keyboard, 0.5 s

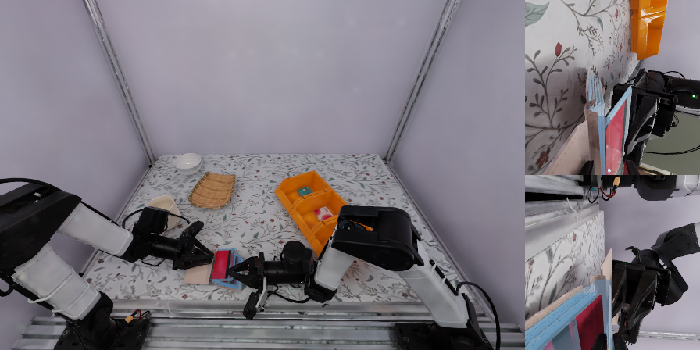R -90 604 311, -100 8 4, -8 -100 0, 3. L -162 599 353, 94 33 -6, 33 -95 0, 20. Camera 666, -1 64 77, 100 1 0

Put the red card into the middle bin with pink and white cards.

R> s1 x3 L> r1 s1
